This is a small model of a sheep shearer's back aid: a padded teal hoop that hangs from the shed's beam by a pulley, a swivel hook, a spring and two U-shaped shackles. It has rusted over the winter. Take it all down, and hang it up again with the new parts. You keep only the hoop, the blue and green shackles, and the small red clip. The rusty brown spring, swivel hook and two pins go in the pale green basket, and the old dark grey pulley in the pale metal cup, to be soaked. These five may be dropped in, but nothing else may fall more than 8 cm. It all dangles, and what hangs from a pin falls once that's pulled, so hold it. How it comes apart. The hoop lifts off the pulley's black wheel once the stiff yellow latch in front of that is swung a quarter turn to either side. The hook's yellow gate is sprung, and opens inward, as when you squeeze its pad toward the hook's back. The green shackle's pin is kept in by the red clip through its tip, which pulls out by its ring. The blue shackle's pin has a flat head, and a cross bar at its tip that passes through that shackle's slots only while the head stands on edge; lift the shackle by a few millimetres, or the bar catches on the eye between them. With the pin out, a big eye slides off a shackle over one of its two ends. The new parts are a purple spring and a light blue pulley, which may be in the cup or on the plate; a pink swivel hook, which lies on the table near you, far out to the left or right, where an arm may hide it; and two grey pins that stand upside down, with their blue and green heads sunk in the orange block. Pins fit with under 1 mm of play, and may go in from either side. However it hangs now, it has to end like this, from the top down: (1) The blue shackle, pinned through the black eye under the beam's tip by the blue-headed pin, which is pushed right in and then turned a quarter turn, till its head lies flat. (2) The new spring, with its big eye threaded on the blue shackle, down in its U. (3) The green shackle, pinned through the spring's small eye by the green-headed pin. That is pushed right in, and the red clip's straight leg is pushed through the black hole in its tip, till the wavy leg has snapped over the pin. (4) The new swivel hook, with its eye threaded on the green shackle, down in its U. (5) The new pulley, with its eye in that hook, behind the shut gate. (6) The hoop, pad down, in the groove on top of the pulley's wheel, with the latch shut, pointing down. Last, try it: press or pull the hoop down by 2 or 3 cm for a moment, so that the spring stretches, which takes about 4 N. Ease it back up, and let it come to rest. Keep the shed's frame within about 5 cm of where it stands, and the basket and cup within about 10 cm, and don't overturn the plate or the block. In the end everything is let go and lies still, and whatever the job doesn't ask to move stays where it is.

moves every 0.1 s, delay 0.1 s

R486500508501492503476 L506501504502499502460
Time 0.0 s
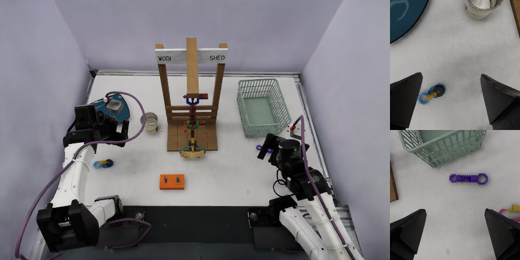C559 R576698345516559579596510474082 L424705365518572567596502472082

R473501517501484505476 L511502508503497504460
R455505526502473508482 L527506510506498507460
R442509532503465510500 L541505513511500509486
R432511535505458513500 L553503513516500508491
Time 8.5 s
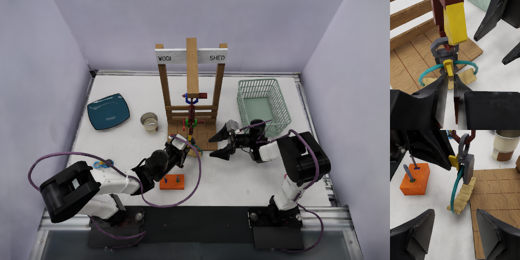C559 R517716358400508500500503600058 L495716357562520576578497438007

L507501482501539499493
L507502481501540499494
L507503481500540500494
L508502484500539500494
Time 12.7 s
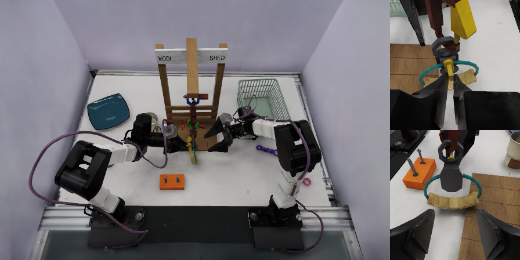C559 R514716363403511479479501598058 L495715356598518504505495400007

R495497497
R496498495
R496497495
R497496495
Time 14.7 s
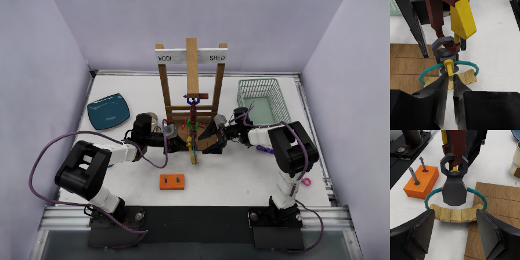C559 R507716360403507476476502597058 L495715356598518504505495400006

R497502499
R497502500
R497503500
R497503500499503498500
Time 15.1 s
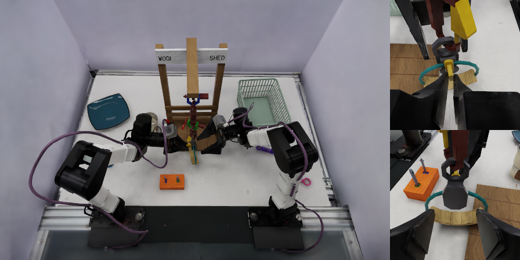C559 R506715360403507476476501597058 L495715356598518504505495400006

R497504499499503498500
R496505500499503498500
R496505500499503498500
R497505500499503498500
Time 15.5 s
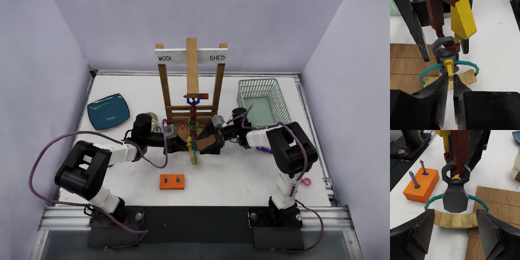C559 R505715359403507476476500597058 L495715356598518504505495400006

R497506500498503498500
R497507500498503498500
R497507500498503498500
R497507500498503498500
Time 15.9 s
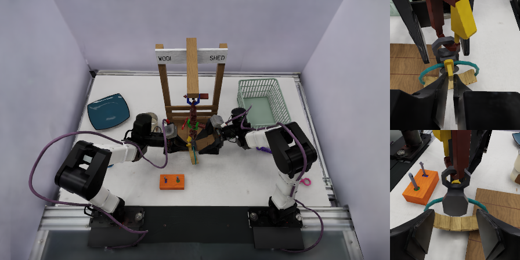C559 R504714359403507476476500597058 L495715356598518504505495400006

R497508500498503498500
R497508500498503498500
R497508500498503498500
R497508500498503498500
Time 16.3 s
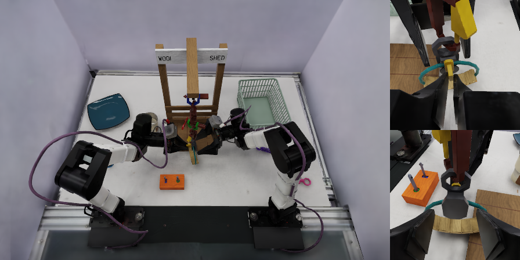C559 R502715359403507475475500597058 L495715356598518504505495400006

R498507501498503498500
R498507501498503498500
R499507501498503498500
R499507501498503498500
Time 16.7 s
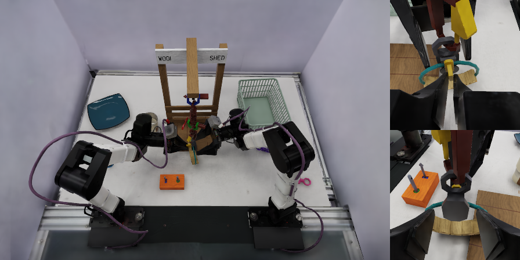C559 R502715358403507475475500597058 L495715356598518504505495400006

R500507501498503498500
R500507501498504498500
R500506502499504498500
R500507502499504498500
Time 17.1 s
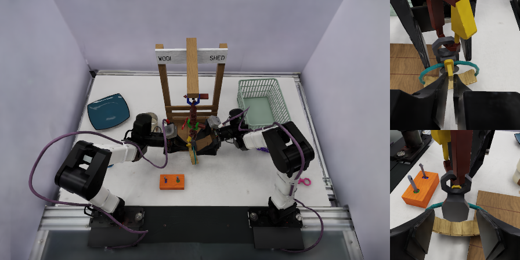C559 R502715358403507476476501597058 L495715356598518504505495400006

R500505501499503498500
R500504501
R500502500
hold
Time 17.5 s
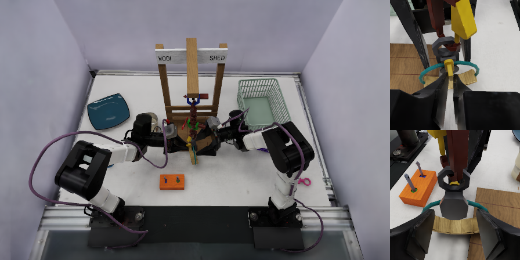C559 R501716359403509478478502598058 L495715356598518504505495400006

hold
hold
hold
R501500499499499500460
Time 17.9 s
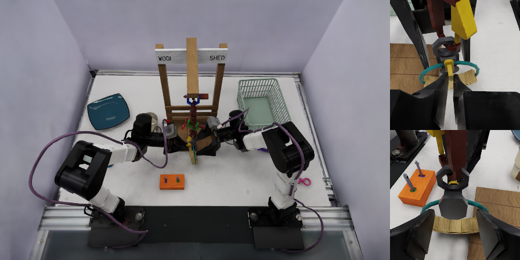C559 R501717359403509479479502598058 L495715356598518504505495400006

R501500499499499500460
R501500499499499500460
R500499500500499500467
R500499500500499500467
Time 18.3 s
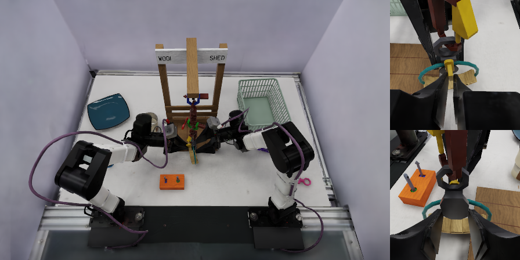C559 R501717359403509478479502598034 L495715357598518505505495400006

R500499500500499500467
hold
hold
hold
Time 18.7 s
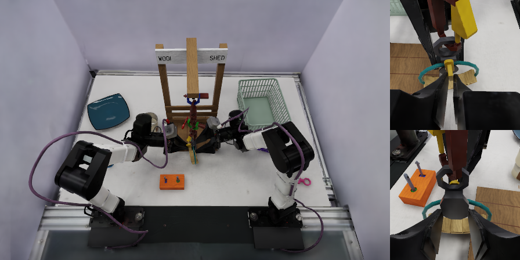C559 R501717359403509478478502598034 L495715357598518505506495400006

hold
R500498501500501501490
R500497501501502501490
R500497502501504501490
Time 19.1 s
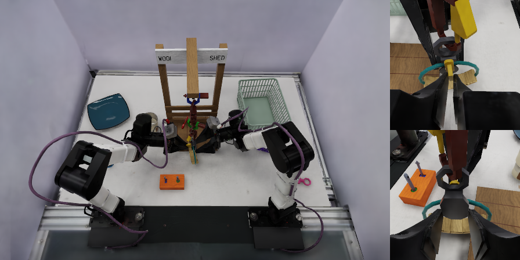C559 R501717359403509478478503598034 L495715357598518505506495400006

R500497502502506502490
R500497502502509501490
R500497501502512501490
R500498500502514501490
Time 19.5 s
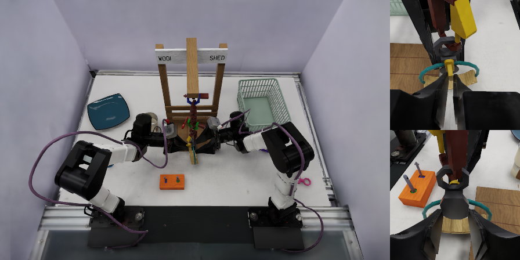C559 R502717358402509482482503598034 L495715356598518504505495400006

R501498500501515500490
R501498500500514500490
R501499500499513500490 L500500502
R501499500499511500490 L500500502
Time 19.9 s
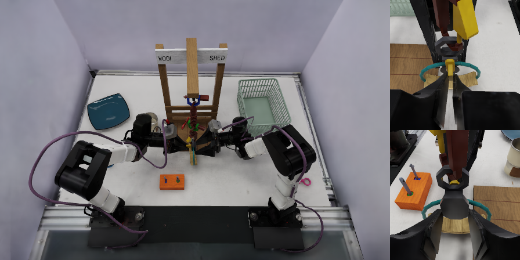C559 R502717357401509492492501600034 L495715356598517504504495400005

R501500500499509500490 L500500502
R501500501499507500490 L500500502
R501500501499506500490 L500500502
R501500501499505500490 L500500502
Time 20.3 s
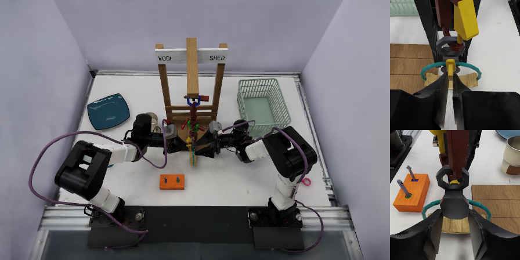C559 R502717357401509495495501600034 L495715356598517503504495400005

R501500500499505500490 L500500502
R501499501499504500490 L500500502
R500500502499503500490 L500500503
R500500503 L500500503
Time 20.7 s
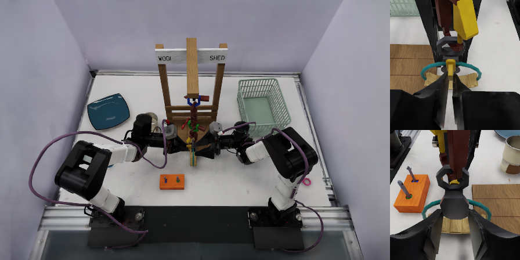C559 R502717356400509497497502600034 L495715355598517502503494400005

R500500503 L500500503
R500499503 L500500503
R500500503 L500500503
R500500503 L500500503
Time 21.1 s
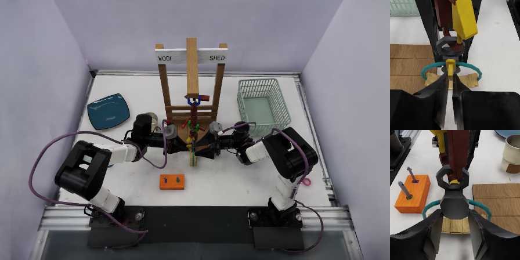C559 R502717356400509498498503600034 L495715356598517503504495400005

R500500503 L500500503
R500500503 L500500503
R500500503 L500500500492500500495
R500500502 L500499497484500499495
L501498496473500498495
L501496495465500497495
L501494495457501496495
L502492494453501495495
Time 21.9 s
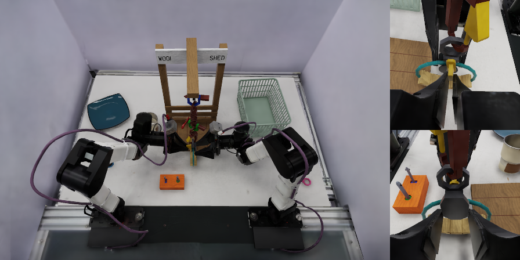C559 R502717357400509499499503600034 L495715355599517501506471405005

L502490494450501494495
L502488494450501493495
L501487494450500492495
L501486494451499492495
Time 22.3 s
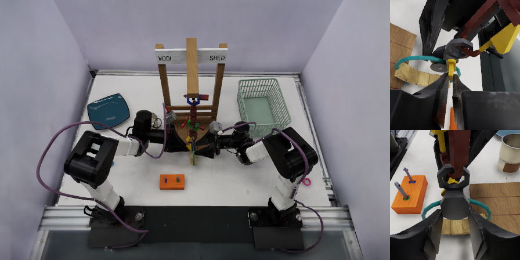C559 R502717357400509500500503600033 L495715354599511496505430429005

L501487495452498492495
R499499498 L500488494453496493495
R499499498 L500489495456496494495
R499499498 L500491495458495495495
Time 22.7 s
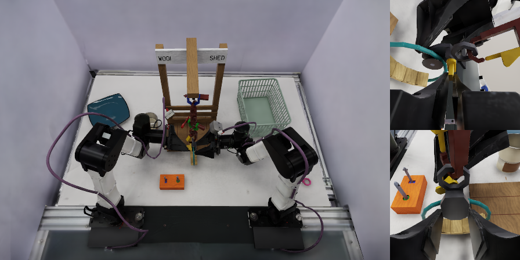C559 R502717357400509499500503600033 L496713352600504496503405468005

L500492496465495496495
L500494497470495497495
L500495498478496498495
L500496498484497498495
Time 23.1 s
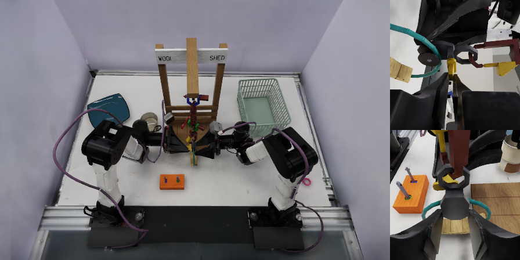C559 R502717356400509498499503600033 L495712352600502500502400500005

L500497499490498499495
L500497499495499499495
L500498499
L500498499
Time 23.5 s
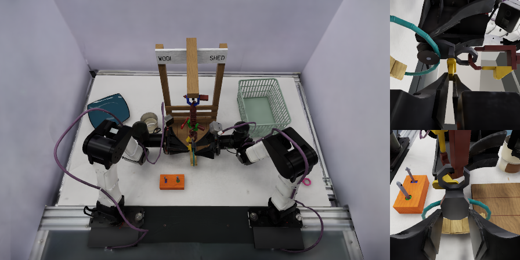C559 R502717356400509498498503600033 L495712352600502501502400508005

L500498499
L500498499
hold
hold
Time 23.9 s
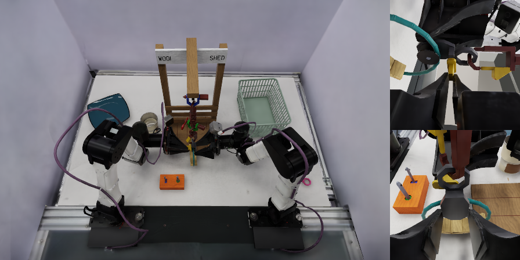C559 R502717356400509498498503600033 L495711352600502502501400509005

hold
hold
hold
L500499499501501499517
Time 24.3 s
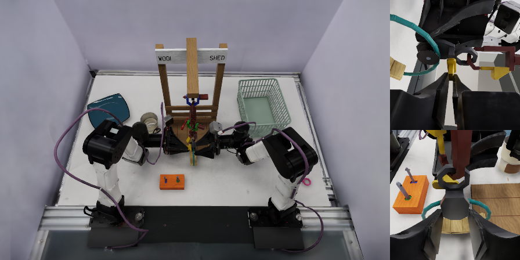C559 R502716356400509498498503600033 L495711352600501502501400509005

L500499499501501499517
L500500498501501500515
L499502496
L496504495500503501500
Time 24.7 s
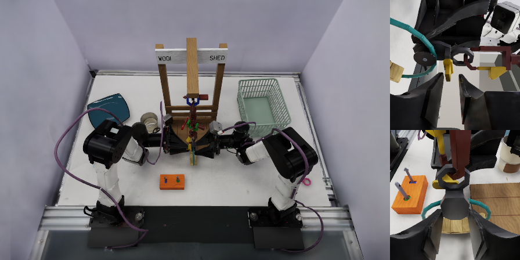C559 R502717357400509499499503600033 L495710352600500504500400507021

L492505496501503501500
L489508495507503502500
L487510493512503503500
L488513490520504504500
L490515488526504505500
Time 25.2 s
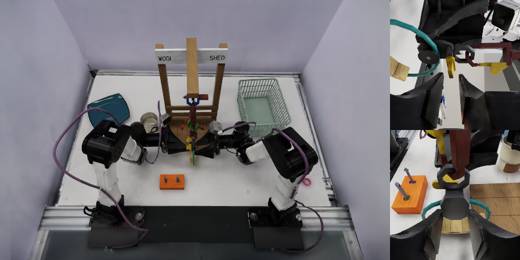C559 R502717357400509499499503600033 L493713353600501505501400498021

L495514486536505505500
L498514485543505506500
L502515484548506506500
L505517484550506507500
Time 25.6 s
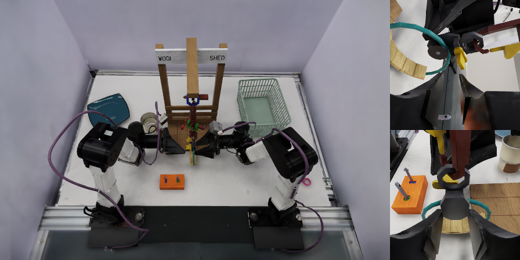C559 R502717357400509499499503600033 L491716351600504505506407463021

L507517484548506507500
L508518483544506507500
L506516486537504506500
L505515488531504505500
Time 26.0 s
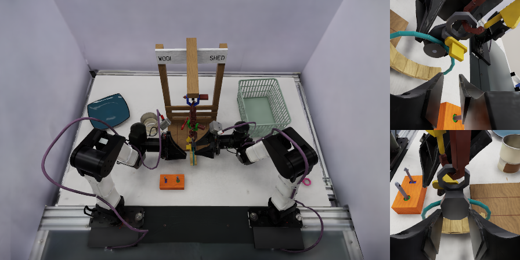C559 R502717357400509499499503600033 L494719348600508503508433426021

L504512490522503504500
L503509491516503503500
L502505492510502502500
L501503492506502502500
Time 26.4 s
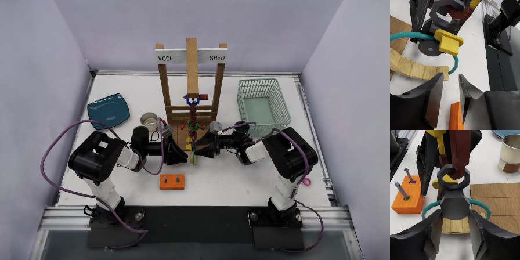C559 R502717357400509499499503600033 L495722347599510504509449415021

L500501493503502501500
L500500493501503501500
L500501492500503501500
L500501492499503501500
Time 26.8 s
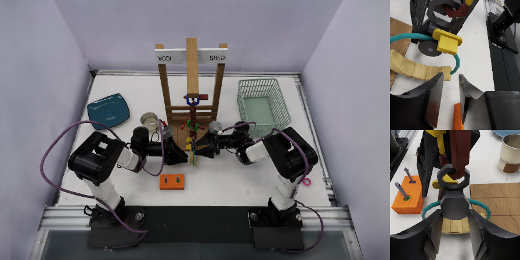C559 R502717357400509499499503600033 L495723347599511504509451413021

L500500492
L501501493
L500501494
L500501496
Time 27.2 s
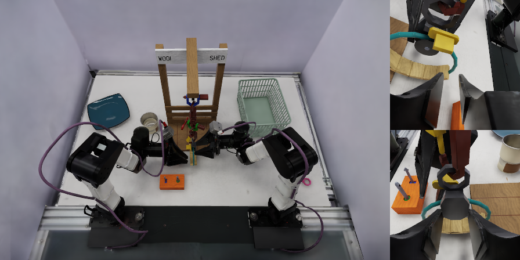C559 R502717357400509499499503600033 L495723346599512503509451413021

L500500497
hold
hold
hold
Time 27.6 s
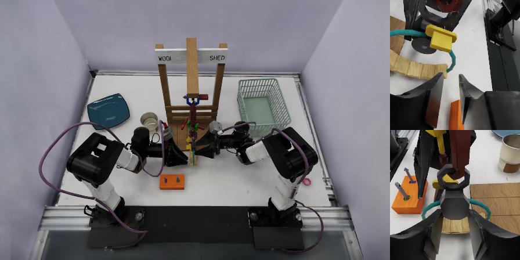C559 R502717357400509499499503600033 L495723345599512502508451413021

hold
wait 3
L501500500499499501500
L503499501
L504498501
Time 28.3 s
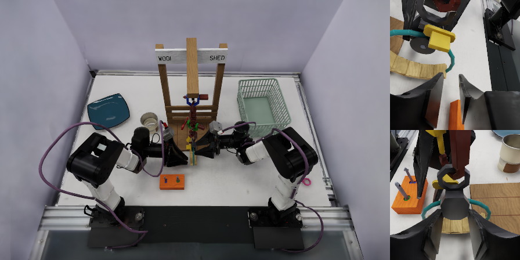C559 R502717357400509499499503600033 L495723344599512501507450413021

L507498503
L510499505
L513500507
L515500509500497501500
